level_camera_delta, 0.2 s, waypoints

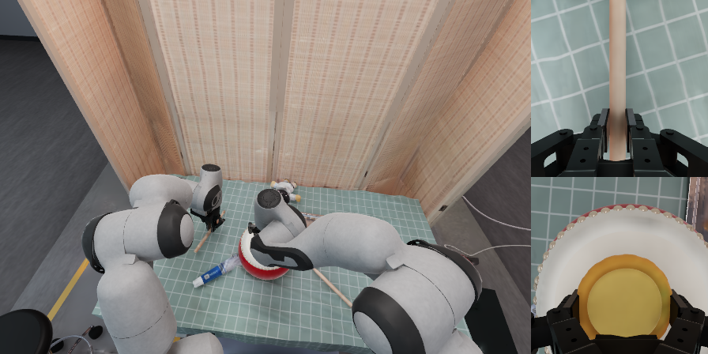R 35 890 514, 1 98 21, 100 0 -6, 68. L -209 996 606, -9 98 -19, -91 0 42, 14. Camera 1059, 3 73 68, 100 -4 0

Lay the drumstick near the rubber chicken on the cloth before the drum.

R501508501500500500482 L500500500500500500486
